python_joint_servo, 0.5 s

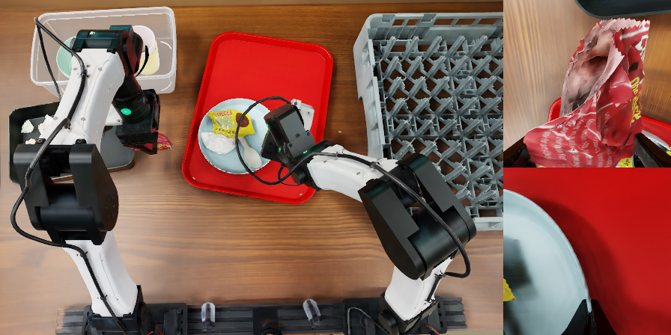R joints 31 111 55 0 9 45, 380 -44 22, 53 17 -83, -21 -93 -32, 3. L joints -1 120 101 -84 7 -92, 352 217 122, -21 -13 -97, 98 4 -21, 57. Camera 17 27 914, 32 -1 -95, -3 -100 0
right.servo_j([0.539, 1.935, 0.954, -0.007, 0.149, 0.786])
right.gripper.move(0.003)
left.servo_j([-0.010, 2.087, 1.767, -1.469, 0.129, -1.600])
left.gripper.move(0.057)

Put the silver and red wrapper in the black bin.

right.servo_j([0.539, 1.935, 0.954, -0.007, 0.151, 0.787])
right.gripper.move(0.000)
left.servo_j([0.298, 2.240, 1.801, -1.357, 0.076, -1.425])
left.gripper.move(0.051)
